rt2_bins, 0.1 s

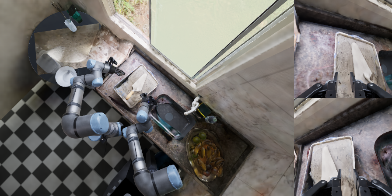R 520 210 157, 54 32 -78, -12 -89 -44, 30. L 530 506 158, 45 -44 -78, -12 -89 43, 30. Camera 381 89 1382, 10 9 -99, 66 -75 0

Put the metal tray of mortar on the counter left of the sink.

0 128 128 128 128 128 128 167 128 128 128 128 128 128 168
